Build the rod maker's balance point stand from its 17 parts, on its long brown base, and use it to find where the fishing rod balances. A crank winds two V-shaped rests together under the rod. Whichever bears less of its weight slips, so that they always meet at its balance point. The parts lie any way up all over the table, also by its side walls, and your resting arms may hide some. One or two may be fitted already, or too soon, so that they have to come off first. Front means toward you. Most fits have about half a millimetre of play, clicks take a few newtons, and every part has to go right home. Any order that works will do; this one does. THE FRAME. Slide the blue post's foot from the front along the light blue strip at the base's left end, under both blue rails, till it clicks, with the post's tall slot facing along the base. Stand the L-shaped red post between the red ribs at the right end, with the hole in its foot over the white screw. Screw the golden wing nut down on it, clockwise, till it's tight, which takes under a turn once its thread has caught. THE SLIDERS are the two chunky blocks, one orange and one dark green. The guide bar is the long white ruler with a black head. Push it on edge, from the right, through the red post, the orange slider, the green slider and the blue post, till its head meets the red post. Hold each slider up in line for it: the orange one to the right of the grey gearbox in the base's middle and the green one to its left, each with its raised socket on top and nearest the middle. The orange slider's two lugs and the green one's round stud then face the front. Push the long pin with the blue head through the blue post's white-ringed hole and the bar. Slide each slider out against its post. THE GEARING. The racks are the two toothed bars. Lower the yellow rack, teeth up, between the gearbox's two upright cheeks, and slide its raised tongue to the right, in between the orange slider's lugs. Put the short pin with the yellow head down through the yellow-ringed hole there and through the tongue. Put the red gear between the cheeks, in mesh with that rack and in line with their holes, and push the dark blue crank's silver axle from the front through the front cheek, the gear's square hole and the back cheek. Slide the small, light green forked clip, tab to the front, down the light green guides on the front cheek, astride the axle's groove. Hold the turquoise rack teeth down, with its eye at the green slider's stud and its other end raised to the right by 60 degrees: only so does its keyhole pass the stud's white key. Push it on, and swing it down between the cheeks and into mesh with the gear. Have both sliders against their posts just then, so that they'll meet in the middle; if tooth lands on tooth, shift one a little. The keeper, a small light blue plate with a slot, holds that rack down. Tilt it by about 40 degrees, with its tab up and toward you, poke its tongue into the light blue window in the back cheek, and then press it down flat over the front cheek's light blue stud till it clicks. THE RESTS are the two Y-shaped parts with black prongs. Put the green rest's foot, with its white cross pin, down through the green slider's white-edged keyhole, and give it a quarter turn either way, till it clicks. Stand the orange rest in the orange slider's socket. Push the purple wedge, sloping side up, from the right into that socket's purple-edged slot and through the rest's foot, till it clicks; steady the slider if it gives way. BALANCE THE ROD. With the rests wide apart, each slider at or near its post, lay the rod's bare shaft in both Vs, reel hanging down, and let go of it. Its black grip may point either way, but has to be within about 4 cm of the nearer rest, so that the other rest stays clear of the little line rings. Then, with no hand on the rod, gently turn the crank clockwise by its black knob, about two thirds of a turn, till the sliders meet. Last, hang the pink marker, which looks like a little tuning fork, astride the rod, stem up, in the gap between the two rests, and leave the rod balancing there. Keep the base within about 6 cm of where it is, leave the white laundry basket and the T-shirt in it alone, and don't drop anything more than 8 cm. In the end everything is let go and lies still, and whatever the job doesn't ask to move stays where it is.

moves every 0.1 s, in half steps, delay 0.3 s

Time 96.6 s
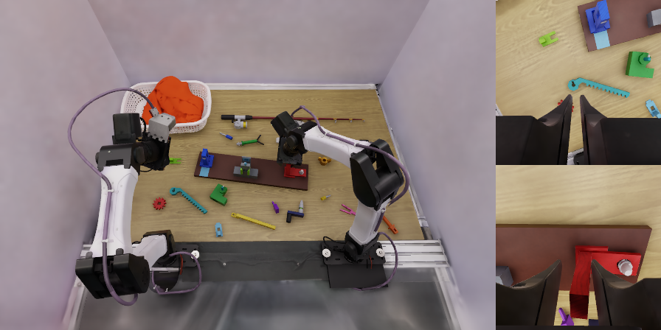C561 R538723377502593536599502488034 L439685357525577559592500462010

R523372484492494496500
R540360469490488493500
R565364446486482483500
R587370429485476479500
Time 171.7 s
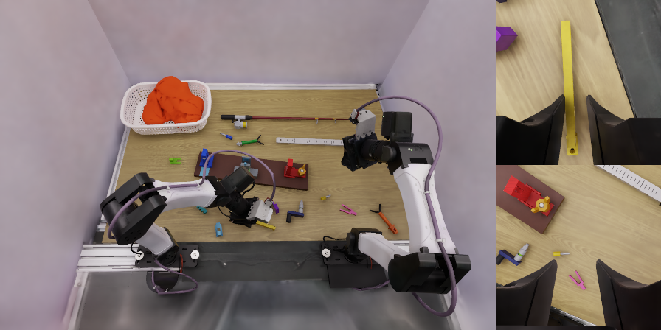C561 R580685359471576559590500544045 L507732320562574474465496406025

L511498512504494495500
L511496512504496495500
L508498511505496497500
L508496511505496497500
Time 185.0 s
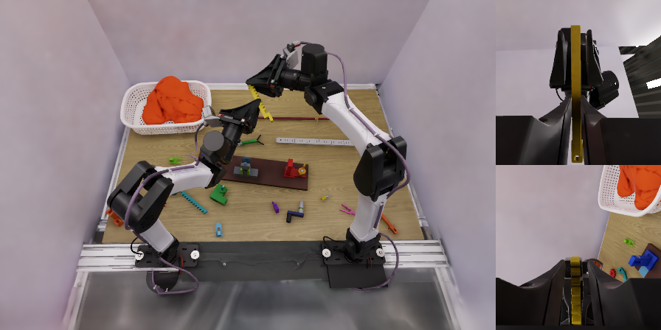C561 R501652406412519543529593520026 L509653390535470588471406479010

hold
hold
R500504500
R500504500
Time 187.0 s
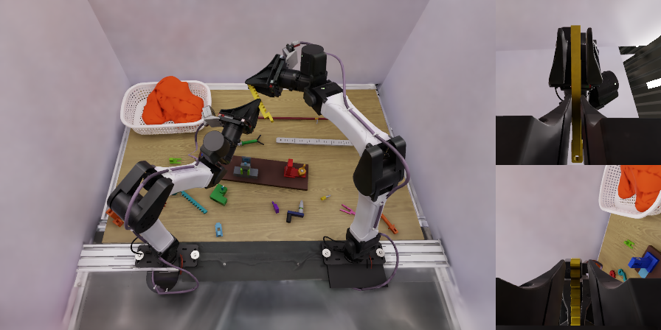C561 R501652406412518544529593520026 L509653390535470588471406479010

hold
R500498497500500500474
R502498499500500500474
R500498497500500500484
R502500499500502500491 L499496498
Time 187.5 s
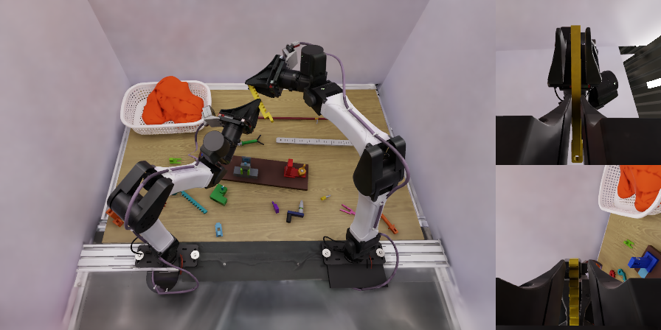C561 R501653406412518544529593520016 L509653390535470588471406479010

R502500499500502500491 L499496498
R502500499500502500491 L499496498
L499494498
R500496497 L499494498
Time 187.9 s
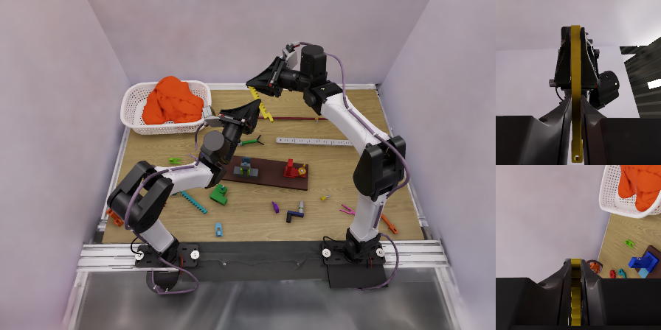C561 R501653406412518544529594520010 L509653390536470589472406480010

R500496497 L499494498
R502496499 L499494498
R502496499 L499494498
R502496499 L499494498
R502496499 L499494498
R503496500 L499494498
L497494500
L497494500
L497494500
L497494500
L497494500
L500498500502500499518
L500502500500500500518
L500502500500500500516
L502512503
L503514505495500503500
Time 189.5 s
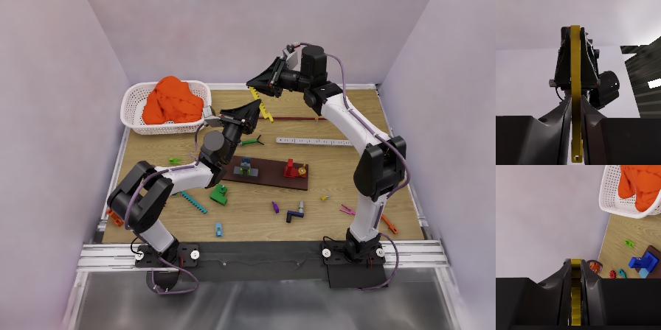C561 R501653407412518544529594520010 L509652390535468588471407478025

L503514505495500503500
L492520496495500503500
L482524486495500503500
L465534478494498509500
L455544471495496513500
L450552489494492529500
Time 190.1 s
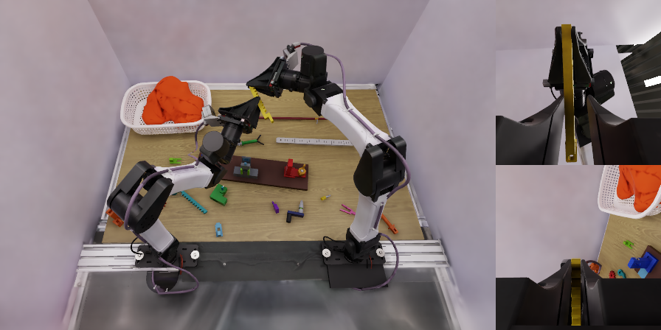C561 R501653407412518544529594520010 L508652389535468588471407478026

L445560512495486541500
L450574533491484556500
L460602541482484564500
R498506494507496493491 L467620543475486572500
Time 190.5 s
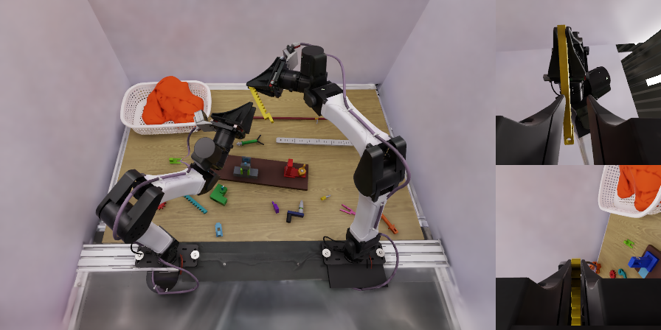C561 R501653406412518544529594520010 L500650385533466588475407473026

R496516488512492486491 L467622543473486573500
R480534480521486475491 L460618541472486574500
R464546474528482467491 L455612540472488571500
R447554467535478463491 L451602535472490571500
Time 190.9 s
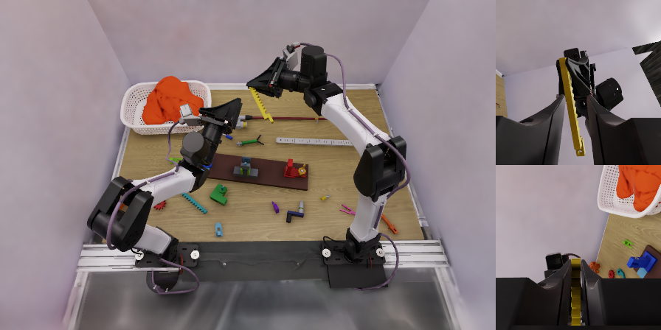C561 R501654406412520544531592522010 L492655391531474592501404473026

R434568463535474460491 L447594533473492569500
R436584465534474458491 L444590528473494569500
R440596471532474455491 L439590521472494567500
R447600474532474455491 L434592515469496566500
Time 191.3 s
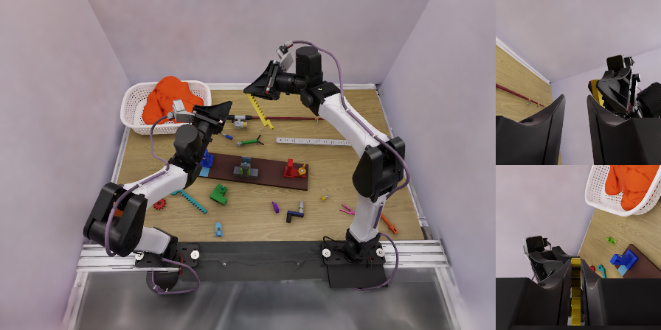C561 R498657402412525540540584537010 L485662395529487595527406479026

R447596471533472457491 L431592510467498568500
R451592466534470458491 L428590502466500566500
R453590465534470458491 L425588495465502564500
R454586464533468460491 L421588485462504564500
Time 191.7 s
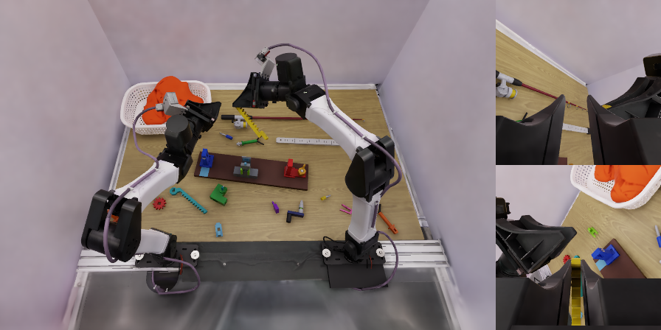C561 R488667396413536533549565558010 L473668400524502597556418488026

R456586463533468460491 L421586478461506562500
R459586460531466461491 L418582470460508561500
R461588459531464461491 L418580460457512560500
R464588459532464462491 L418578450456514559500
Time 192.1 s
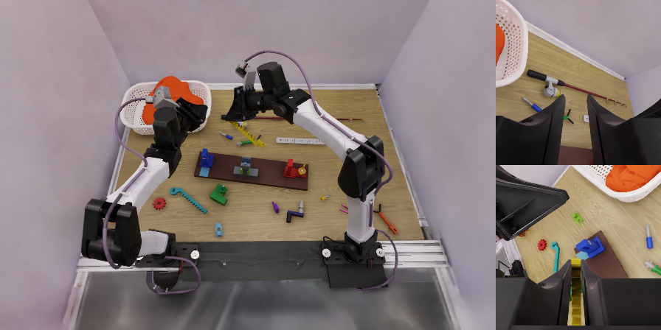C561 R482676390415546526548545576010 L461673400519517597576436496026

R467586460531464464491 L418574440453516555500
R476570470522472472491 L445568446460514541500
R479570471520472473491 L449566438459516536500
R479572471521472475491 L447564432458518535500
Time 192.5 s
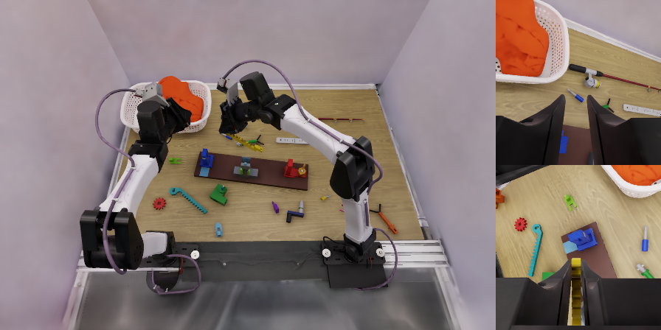C561 R478684384419555521541526587010 L449676397515530594589455500026

R480564475518474477491 L451558439462516529500
R477576467517472476491 L450548430462518529500
R477588465516472474491 L455548419459522529500
R481586470514474478491 L459546421461522525500
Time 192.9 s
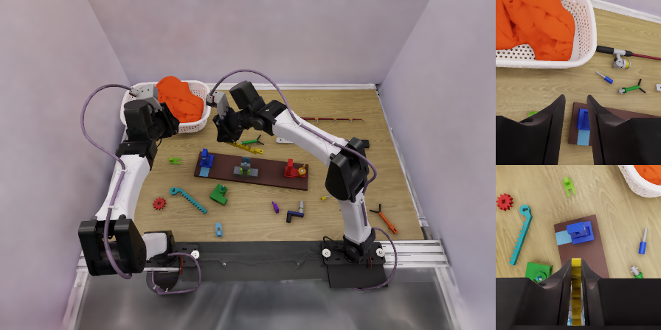C561 R475691380423562518529509595010 L437680390511544589597475500026

R487582475509480481491 L459544411460522523500
R494582477504486485491 L466544401459526522500
R497580485501492487491 L471544400458526520500
R494568487499494491491 L478540400460526516500
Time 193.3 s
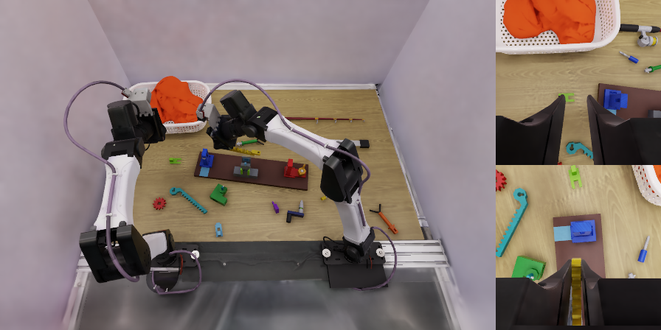C561 R472697376426566514517498598010 L429680382510554584599489496026

R489550491498496494491 L491538408463526509500
R486540490 L498540415465524506500
R487538489 L505538425468522500500
R487540489 L507536434472518498500
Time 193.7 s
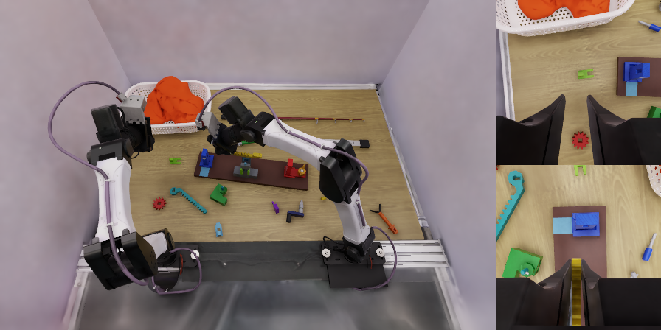C561 R474702375429569514515496599010 L422680371509563577599501488026

R487540489 L511532446475514496500
R490536490 L511532453477512495500
R494526492 L513530456478512493500
R499512496 L511530457479510491500
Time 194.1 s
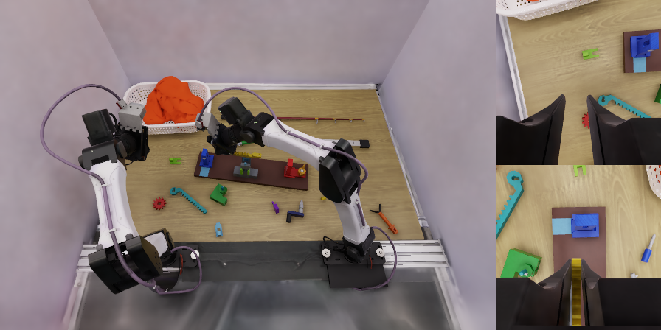C561 R473704375429569513514495599010 L421681364510568572598505481026

R499510496 L511530457479510491500
R500510497 L513530456479508491500
R502510496 L515528462481508491500
R502508496 L516526467483506490500
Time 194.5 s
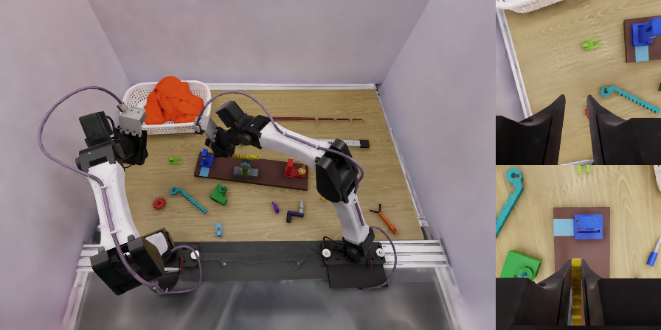C561 R472706374429570513513496599010 L420682361512571570597507477026

R502508496 L517526473484504487500
R502506496 L517528476484504487500
R502506496 L515528477482502486500
R502504496 L515528477484502487500
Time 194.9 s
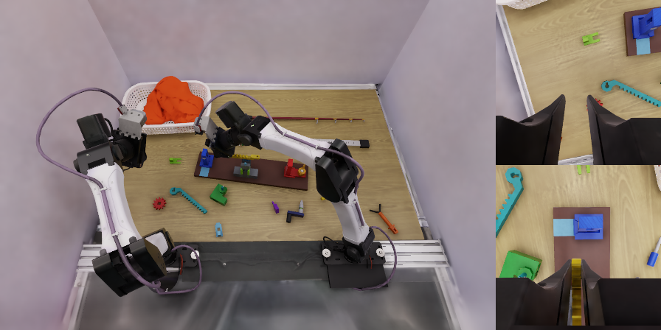C561 R472706374429570513513495599010 L420682359512571569597508475026

R502504496 L515526480484502487500
R502504496 L511522485486502490500
R500502497 L507518490490500493500
R500502497 L504510495495500496500
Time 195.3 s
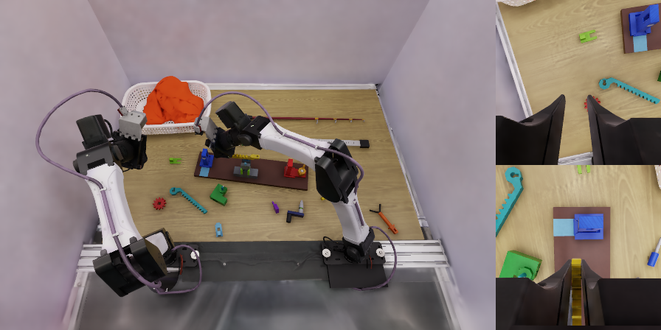C561 R472707374429570513513496599010 L421683357514573567597505474026

R500502497
R502502496
hold
hold
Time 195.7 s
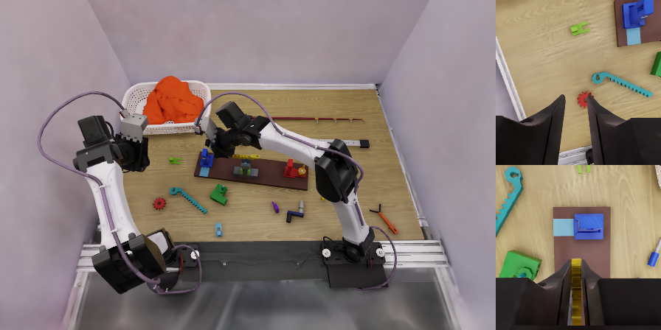C561 R472707374430570513513496599010 L422685356517575563596500474026

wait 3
R502498496498498504491
R502498496497498507491
R503498493496498512491
R498486501500500517491
R491464511505500521491
R491456511506500518491
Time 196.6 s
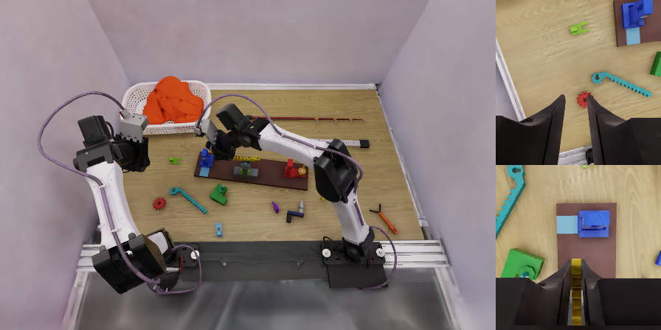C561 R473712372431572509513500599010 L422685356517575563596500474026

R491452511504500517491
R491452511505502514491
R492452513505502514491
R494454512506502513491
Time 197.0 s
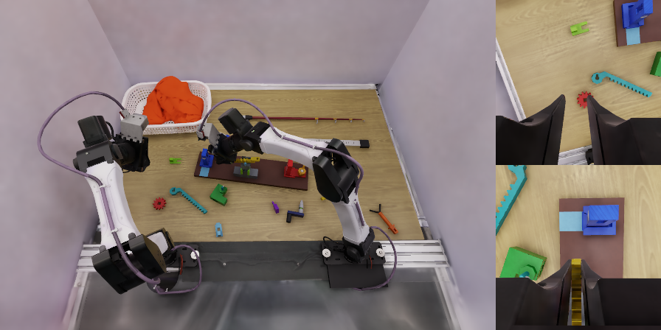C561 R473713372429570509513501599010 L422685356517575563596500474026

R494456512506500513491
R495460511507500510491
R497472510506500505491
R498490511506500501491
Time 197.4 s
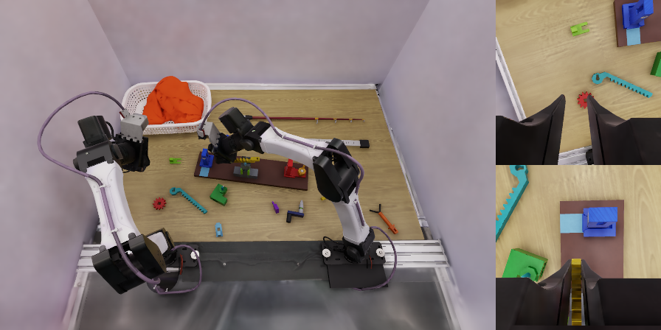C561 R473712372428568508513502599010 L422685356517575564596500474026

R500502510
R500504510
R499504508
R499504508
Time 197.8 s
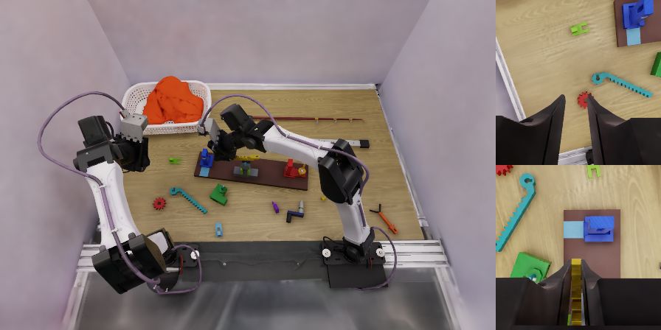C561 R472707371425565508513502599010 L422685356517575564596500474026

R499504508
R500508507
R501512504
R504516502
R503516500
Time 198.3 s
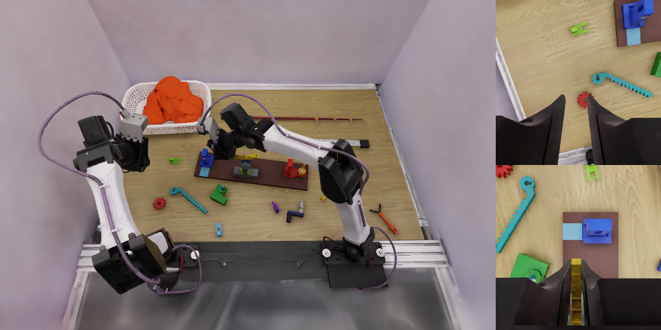C561 R471705372424564509512500599010 L422685356517575564596500474026

R503514500
R502512499
R502508499
hold
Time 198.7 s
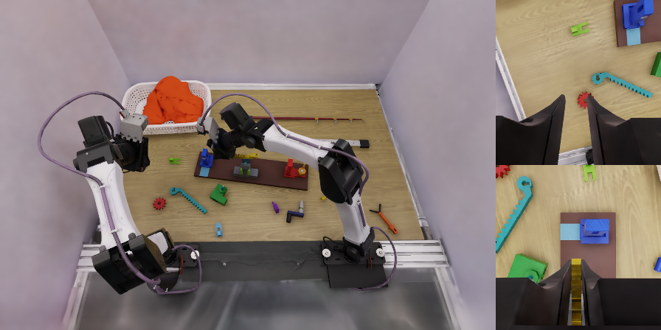C561 R471706373425565510513499599010 L422685356517575564596500474026

hold
hold
hold
R503502500
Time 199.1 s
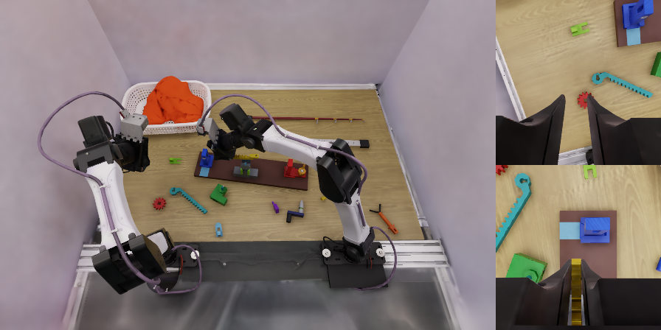C561 R472707373425566510513500599010 L422685356517575564596500474026

R501504502501502502491
R504510502
R504516502
R503516500
R501518502
R501516502
R501516502
R501514502
R501508502
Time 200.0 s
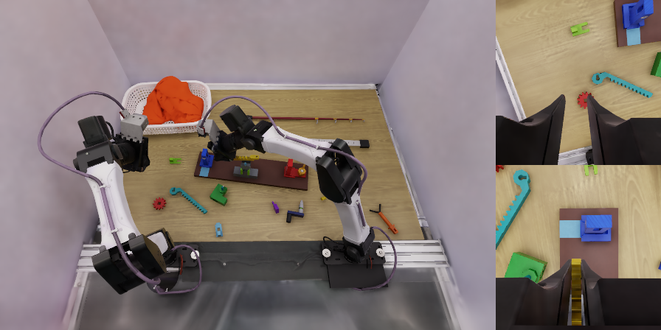C561 R472709373425566510513500599010 L422685356517575564596500474026

R500506503
R501508502
R501508502
R501508502
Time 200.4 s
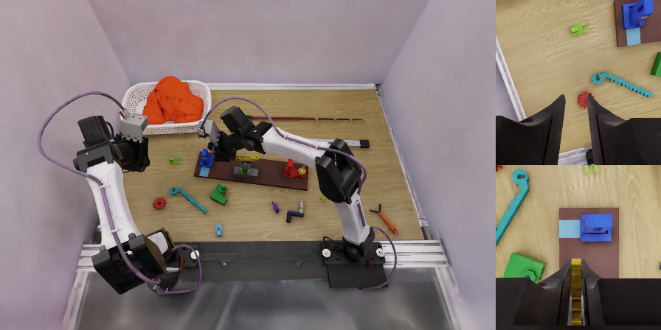C561 R472710372425566510513500599010 L422685356517575564596500474026

hold
R500496503
R501496502
hold
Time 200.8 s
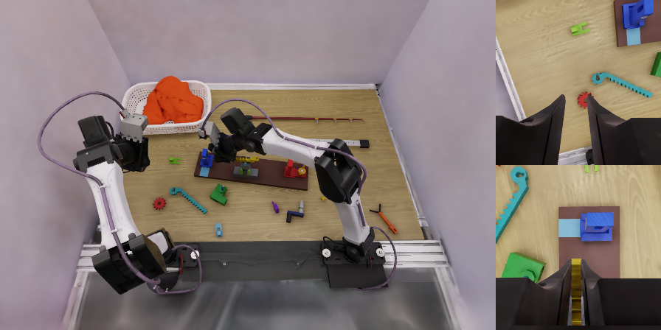C561 R472711372425566510513499599010 L422685356517575564596500474026

hold
hold
R500496500
R500496500
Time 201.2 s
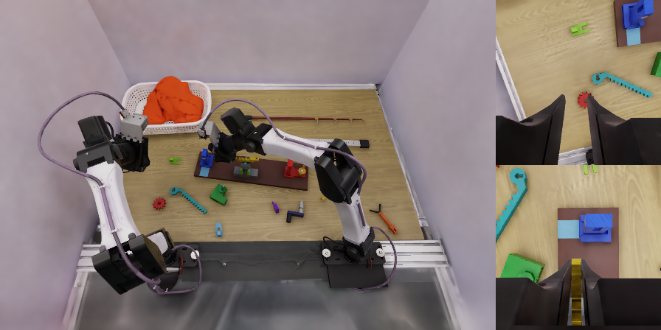C561 R472711373425565511513499599010 L422685356517575564596500474026

R500496500
hold
R502494499501500504506
R504492499500500510500
R504490499500502514500
R502478499502502520500
R494466495503500525500
R488458494504498527500
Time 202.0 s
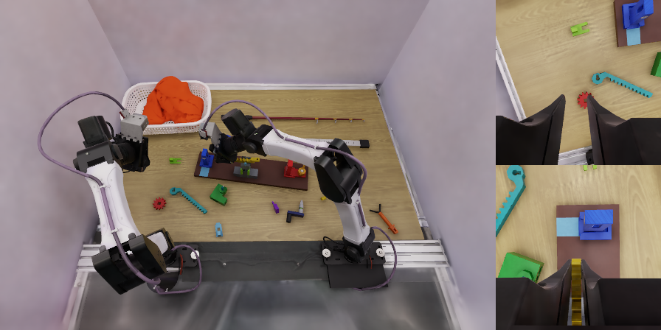C561 R474714373425565511515500599010 L422685356517575564596500474026

R485460493503496525500
R487464492501496522500
R486472490500496514500
R485476489500494510500
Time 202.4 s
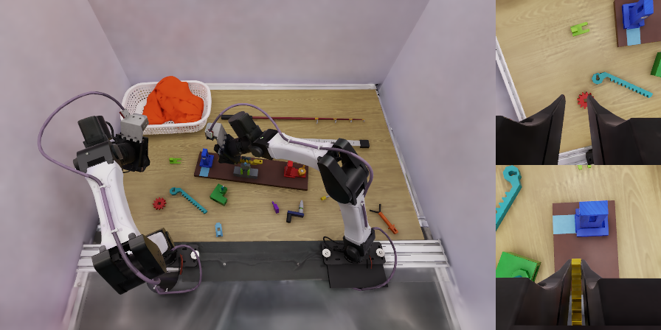C561 R475713374421559514517499599010 L422685356517575564596500474026

R485480489500494507500
R486484490499494506500
R486486490499494506500
R486488490500494503500
